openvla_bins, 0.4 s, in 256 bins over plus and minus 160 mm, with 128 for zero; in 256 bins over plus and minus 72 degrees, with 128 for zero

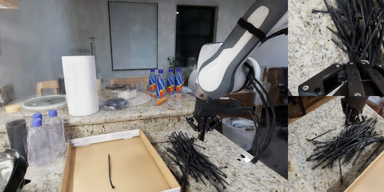R 220 155 659, 0 92 39, -100 1 -3, 4. Camera 417, -2 -97 -25

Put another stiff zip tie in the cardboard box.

128 125 127 129 128 128 0
